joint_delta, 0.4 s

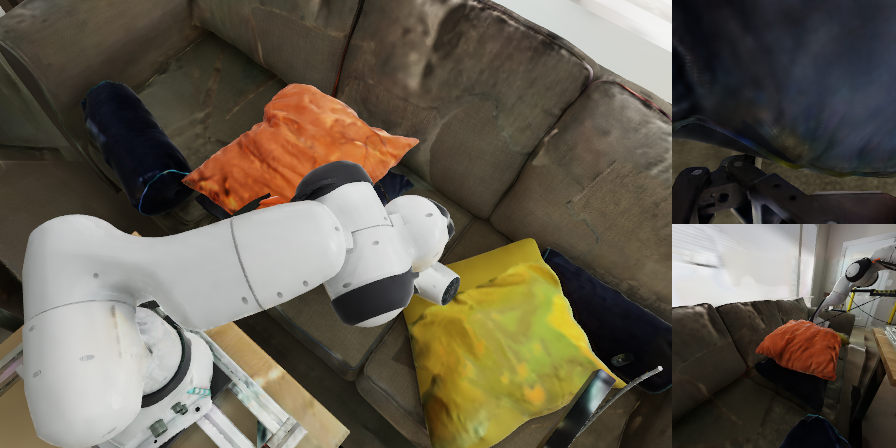R joints -29 84 11 -84 54 123 18, 505 25 199, 6 86 -50, 100 -5 3, 88. Camera 87 -297 1316, 33 30 -89, 67 -75 0

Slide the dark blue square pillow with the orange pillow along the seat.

R556554516581504487554499
